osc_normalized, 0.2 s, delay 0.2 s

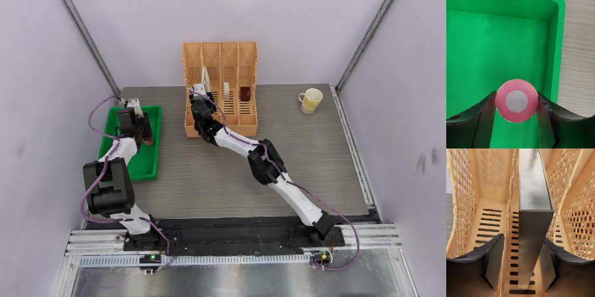R 577 105 142, 100 -3 -5, -2 -98 18, 43. L 437 376 112, 80 13 -59, 16 -99 0, 44. Camera -168 37 972, 50 0 -86, -2 -100 -1

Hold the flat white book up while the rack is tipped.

[-0.001, 0.004, 0.000, 0.000, 0.000, 0.000, 1.00, 0.000, 0.000, 0.000, 0.000, 0.000, 0.000, 1.00]
